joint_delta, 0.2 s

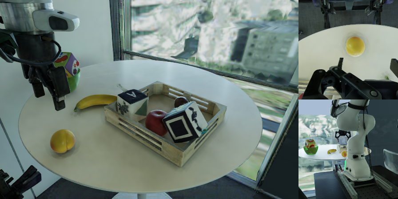R joints -2 -24 1 -162 1 136 2, 348 -4 142, -3 1 -100, 4 100 1, 88. Camera 159 -417 382, 72 48 -50, 57 -82 3

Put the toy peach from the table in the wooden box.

R494511493484493536487500
